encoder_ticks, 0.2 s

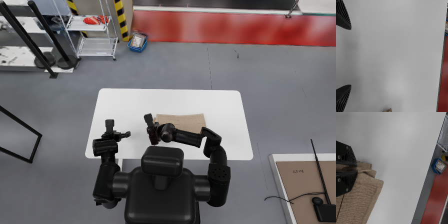R joints -56 -14 82 -97 -95 28 -79, 473 84 95, 68 7 -73, 28 -94 18, 9. L joints 5 9 15 -132 -9 83 -36, 424 301 60, 63 -20 -75, -9 -98 18, 95. Camera -110 -16 1332, 48 0 -87, 4 -100 2
1407,1892,2977,945,964,2361,1150,9,2110,2147,2220,550,1950,2989,1634,95

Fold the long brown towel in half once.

1415,1914,2995,979,976,2362,1149,0,2110,2147,2220,550,1950,2989,1634,95
